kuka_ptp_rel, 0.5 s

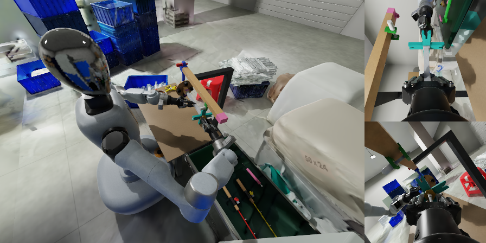R joints -150 -29 82 86 114 1 -64, 494 -117 617, 17 99 1, 79 -13 -60, 38. L joints 50 -40 5 -126 40 12 15, 512 20 617, 78 -62 -9, -10 2 -100, 18. Camera 75 -585 1304, 32 57 -76, 87 -49 0

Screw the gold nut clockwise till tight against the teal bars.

R: PTP_REL {A1 1.02, A2 -0.31, A3 -1.39, A4 0.00, A5 7.98, A6 -14.78, A7 0.75}
R: GRIP(0.5)
L: PTP_REL {A1 0.00, A2 0.00, A3 0.02, A4 -0.03, A5 0.00, A6 -0.07, A7 0.00}
L: GRIP(0.0)
